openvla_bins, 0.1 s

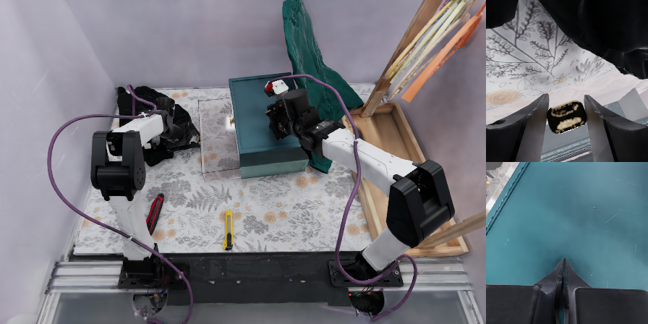R 89 -117 852, -43 -34 84, 85 -48 24, 0. L -173 -80 1016, 26 19 95, -12 -96 23, 38. Camera 853, -3 -52 -85

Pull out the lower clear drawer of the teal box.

128 128 128 128 128 128 0 129 128 128 128 128 128 0
